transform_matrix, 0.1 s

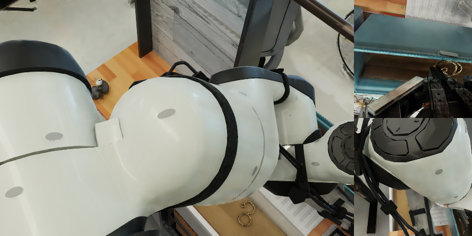R 759 -220 291, 45 3 -89, -22 97 -8, 4. Camera 306 -251 1033, 30 38 -87, 79 -61 0
matrix: -0.868 -0.220 0.445 0.759 -0.232 0.972 0.029 -0.220 -0.439 -0.078 -0.895 0.291; gripper: 0.004

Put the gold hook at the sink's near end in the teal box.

matrix: -0.885 -0.213 0.415 0.765 -0.225 0.974 0.020 -0.221 -0.408 -0.075 -0.910 0.282; gripper: 0.000
